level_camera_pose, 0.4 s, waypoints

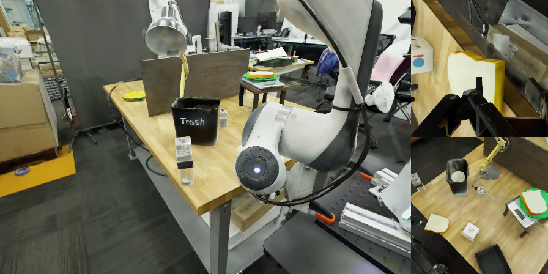R 198 424 491, 36 64 68, -31 77 -56, 55. Camera 445, -1 49 87, 100 2 0
R549606373536564568469577444055

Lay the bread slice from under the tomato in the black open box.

R555609382536564567470577443055
